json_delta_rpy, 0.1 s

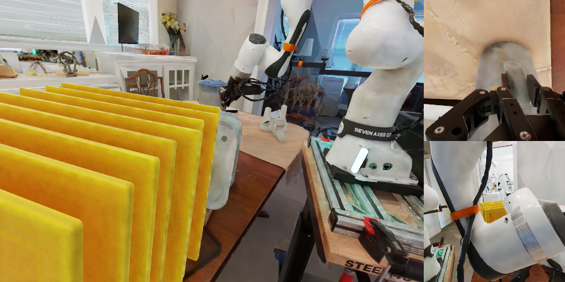R 483 -339 171, 36 -35 -87, 69 73 0, 26. Camera 258 657 420, 25 -88 -41, -95 -30 7

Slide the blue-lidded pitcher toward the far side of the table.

{"arm": {"position": {"x": 10.1, "y": -3.5, "z": -0.3}, "rotation": {"roll": -0.1, "pitch": 0.0, "yaw": 0.3}, "grip": 0.00}}
